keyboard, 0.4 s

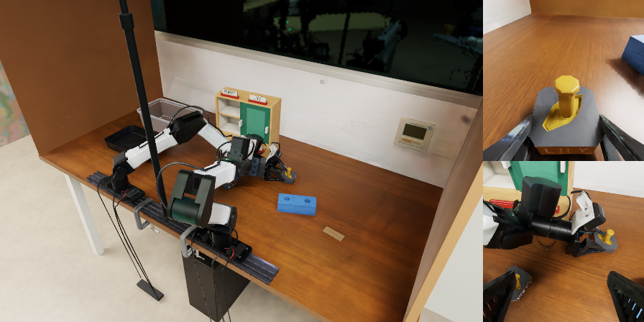R 30 739 1044, 29 50 82, 94 -1 -33, 92. L 175 879 1155, 88 31 -35, -37 -1 -93, 60. Camera 901, 0 57 82, 100 1 0

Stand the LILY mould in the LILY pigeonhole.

L> a6 r5 w1 q5 j1 x41
